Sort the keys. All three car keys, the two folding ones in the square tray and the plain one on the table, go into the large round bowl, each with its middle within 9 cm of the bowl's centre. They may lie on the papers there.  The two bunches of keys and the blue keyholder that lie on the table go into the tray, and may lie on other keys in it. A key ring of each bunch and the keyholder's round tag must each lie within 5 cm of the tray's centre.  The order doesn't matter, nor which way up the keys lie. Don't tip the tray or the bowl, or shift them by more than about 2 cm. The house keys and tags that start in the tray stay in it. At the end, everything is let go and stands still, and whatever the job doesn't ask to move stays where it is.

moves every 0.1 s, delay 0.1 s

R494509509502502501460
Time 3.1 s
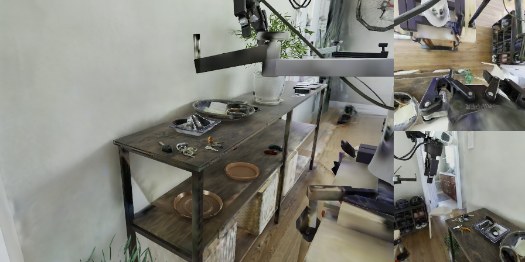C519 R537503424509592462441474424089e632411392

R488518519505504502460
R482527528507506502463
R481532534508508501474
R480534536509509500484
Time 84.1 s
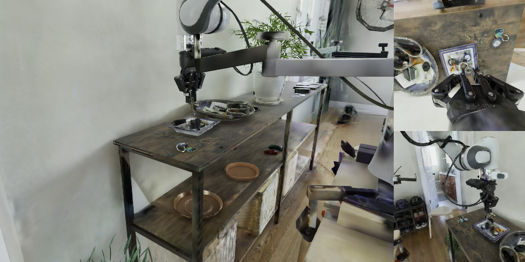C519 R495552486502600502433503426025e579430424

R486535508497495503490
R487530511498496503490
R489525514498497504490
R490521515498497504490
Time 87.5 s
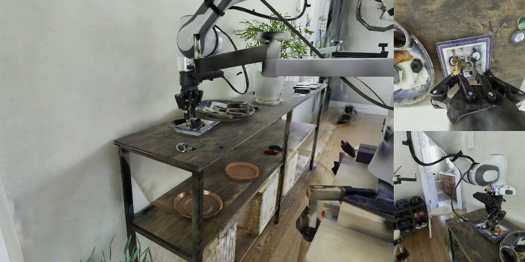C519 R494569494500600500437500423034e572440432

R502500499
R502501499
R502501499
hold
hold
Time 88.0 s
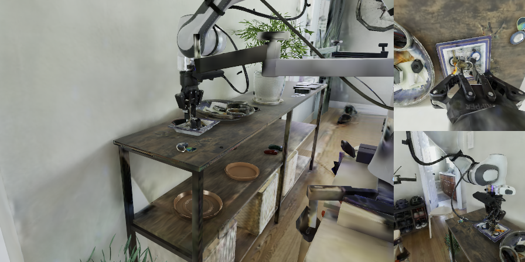C519 R494569494501600500437500423034e573440431

hold
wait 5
R499486500
R499471499
R498466485500502500500
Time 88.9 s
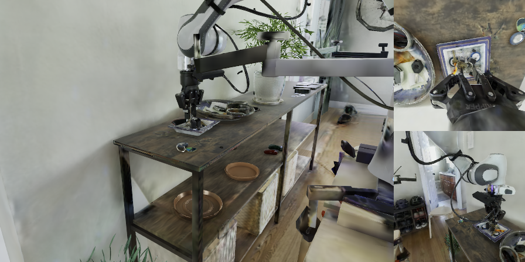C519 R494568494500600500437500422034e573439431

R498467471500504500500
R498472459499505500500
R499483452499511499520
R500491449499517499520
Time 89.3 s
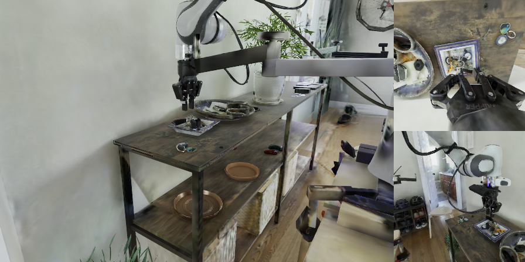C519 R492558487499600500435499424036e576434426

R501496460500517499517
R501499462500520499507
R499500463501523500500
R497504460501524500500
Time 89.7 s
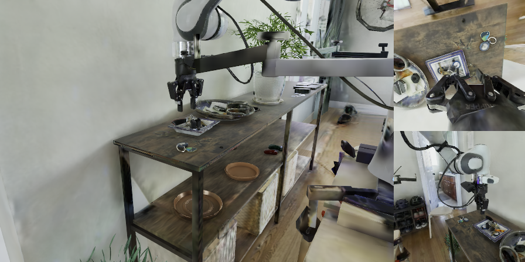C519 R492557473501600499423500436054e578429420

R495507457501523501500
R495508459501520501500
R495511466501515501500
R496512474501510501500
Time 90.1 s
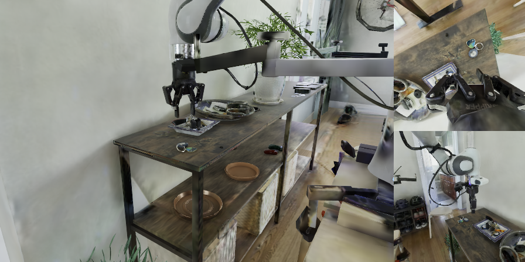C519 R491559460501600499412501453054e578428415

R497512481501507501500
R497511486501505501500
R496510490501504501500
R495509492501503501500
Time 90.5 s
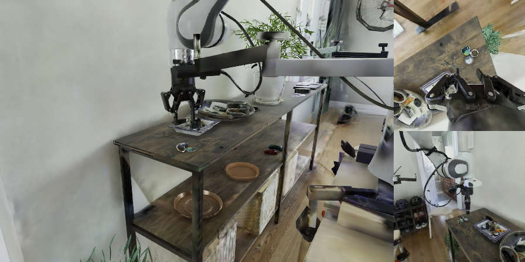C519 R491562452501600499409501458054e577427413

R494508493501503501500
R494508494501503501500
R494509494501503501500
R494509494501503501500
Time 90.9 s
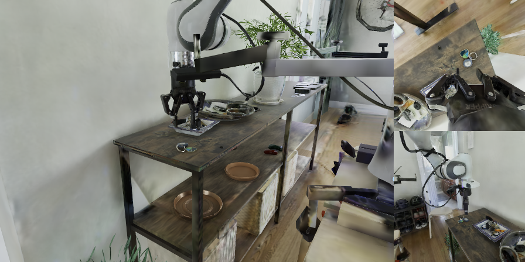C519 R491563450501600499409501459054e577427412

R494509496
R493507498
R493506501
R493506502
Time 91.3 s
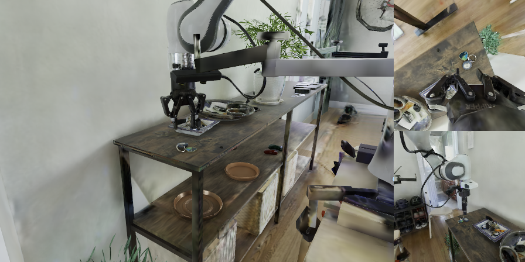C519 R491564448501600499408501460054e577427412

R493506503
R493506502
R494505502
R495504502
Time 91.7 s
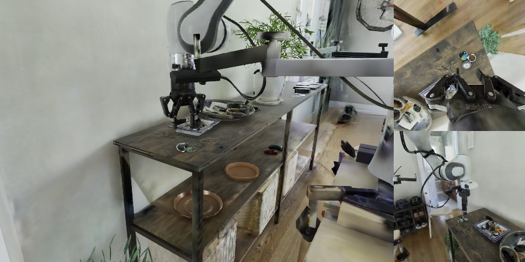C519 R490565448501600500408500461054e576428412

R495502501
R496501501
R496499501
R498499500
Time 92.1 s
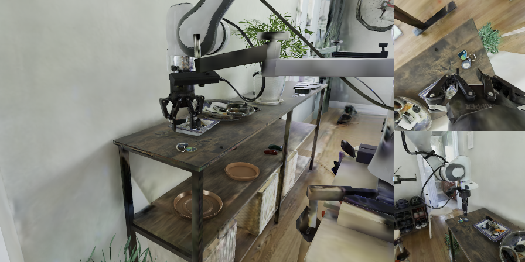C519 R489566448500600500408500461054e575428412

hold
hold
hold
hold
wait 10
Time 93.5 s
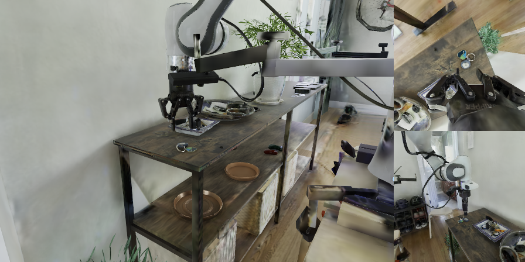C519 R489566448501600500408500461054e575429412

R500510500
R500520500500501500500
R499528500500502500500
R498533500
R495531501500503502500
R493528502500503503500
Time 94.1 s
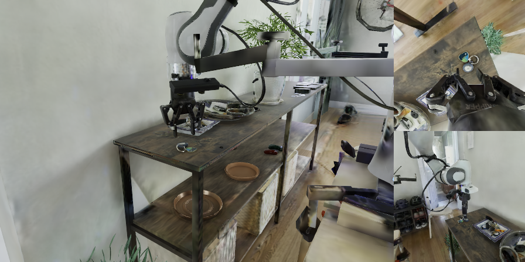C519 R491572448503600500407502462054e572431413

R492521502500503503500
R491516502500502503500
R491510501500502503500
R491506501500502503500
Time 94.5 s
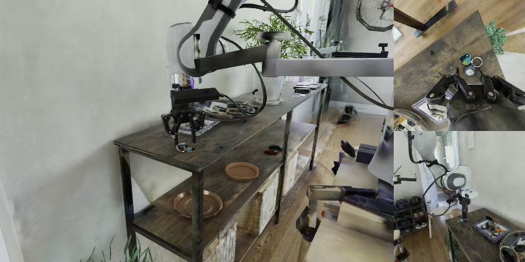C519 R491578448503600500407503463054e569434414

R492503501500502503500
R492502501500501503500
R492502500500501503500
R493502500500501503500
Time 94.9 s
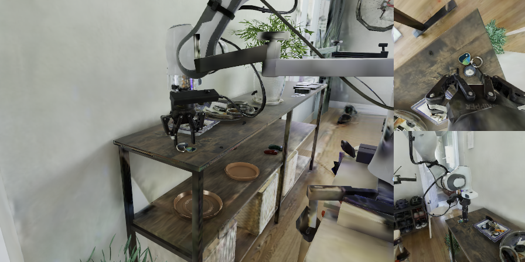C519 R490579448502600500407502464054e569435414

R494502500
R496502500
R498502500500500501460
R499501500500499500460
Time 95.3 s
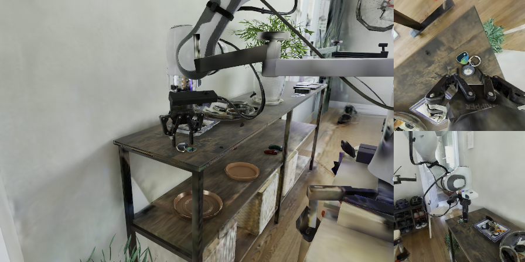C519 R489579448500600500406500465053e568435414

R500500499500499500460
R500499499500499500461
R500499500500499500464
R501499500500499500464
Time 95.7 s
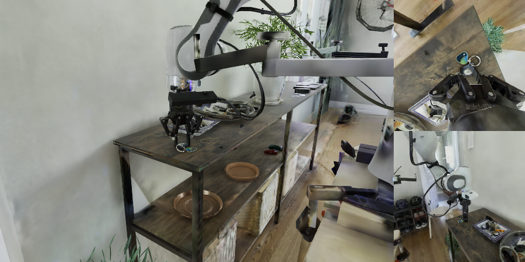C519 R489580448500600500406500466037e568435414

R501499501500499500464
hold
R501499501
hold
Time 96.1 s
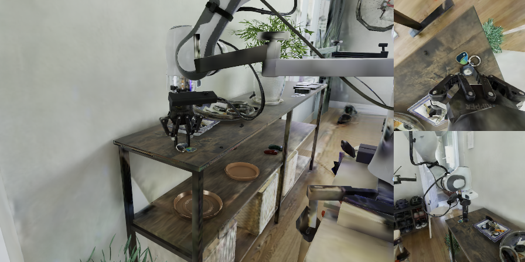C519 R489579448500600500406500465037e568435414

hold
R501496501
R501493500
R501485500
R501477499
R502464500
R505453500
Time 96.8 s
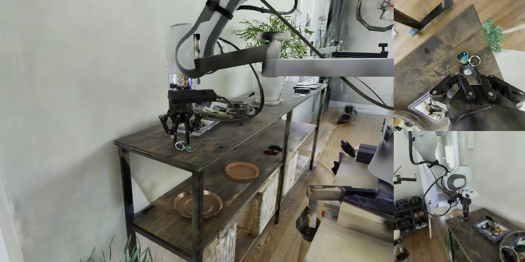C519 R488577449499600500406499465037e569434414

R508441503
R510433506
R512429509
R513427512
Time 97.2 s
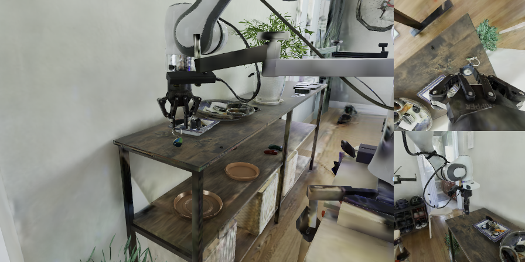C519 R487563451498600500406498465037e576429412

R513447508
R512468505501499497490
R511487502501499497490
R511498501501499496490
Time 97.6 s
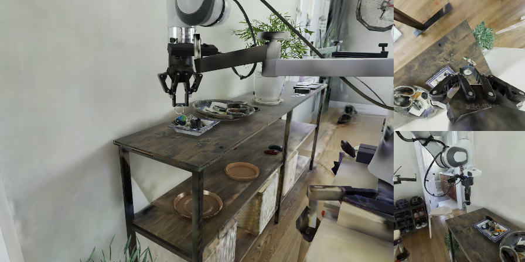C519 R487547453497600499406497465037e583423410

R510501501501499496490
R509501501501499497490
R507500501
R505500501
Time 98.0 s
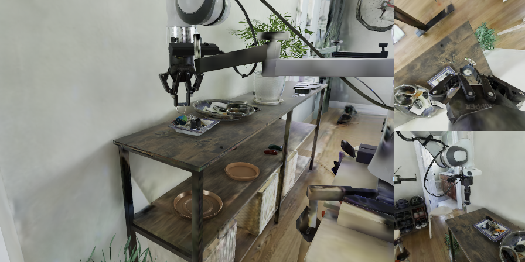C519 R489547453499600499407499464037e584423410

R504499501
R502499500
R501498499
R501498498
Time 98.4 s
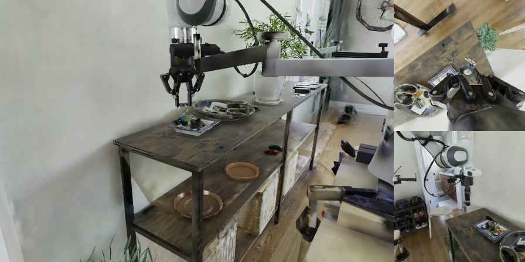C519 R490548454500600500407500463037e584423411

R500498498
R500498498
R500498499
hold
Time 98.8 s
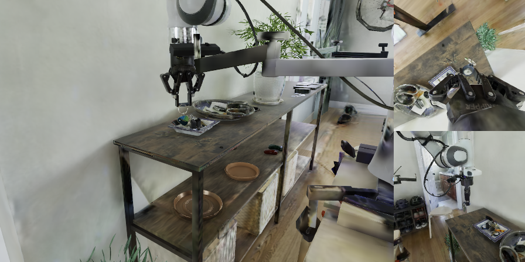C519 R490547453500600500407500464037e584423411

hold
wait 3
R502501506500496500490
R504501513500491500490
R507500523500483500490
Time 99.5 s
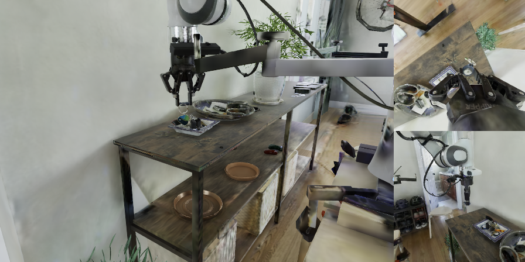C519 R490547454500600500407500464037e584422411

R509500530500477500490
R509500535500474500490
R508500536500472500490
R506500536499471500490
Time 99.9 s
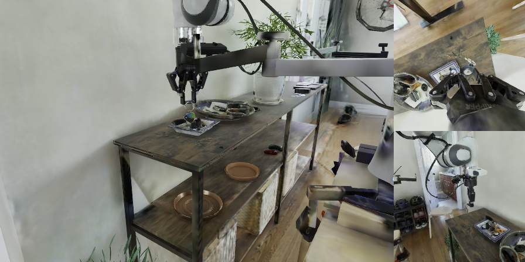C519 R494547462500600500415501447037e585422413

R504500536499471500490
R503501537499471500490
R501503538499471500490
R501505538499470500490
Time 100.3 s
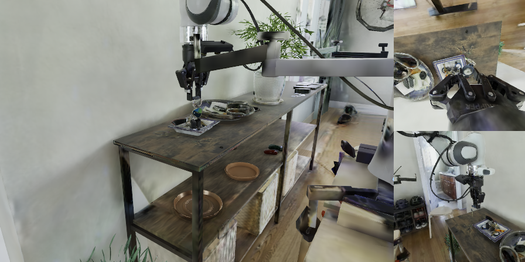C519 R498546472500600500432500427037e587423416

R500506539499470500490
R500507539499470500490
R499508539500471500490
R498521535500474500490
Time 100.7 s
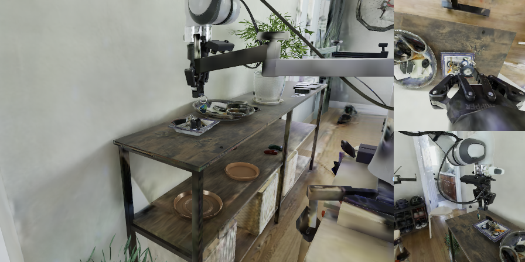C519 R502546482500600500454500411037e587424420

R496533530499478500490
R493531521499484500490
R489535515500490501490
R486534511501493502490
